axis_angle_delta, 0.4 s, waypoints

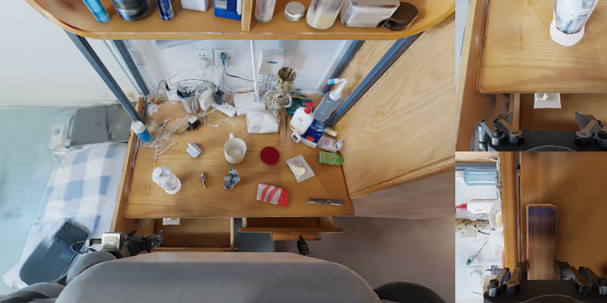R 108 -290 -51, 97 17 -14, -14 -2 -99, 38. L 130 259 73, 37 0 -93, 1 -100 0, 89. Camera 113 -7 834, 38 0 -93, 1 -100 0

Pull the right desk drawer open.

right position: -5.3 0.0 0.2; rotation: -0.42 0.91 0.05 1.5; gripper: 2.6
left position: 0.0 0.0 0.0; gripper: 8.9
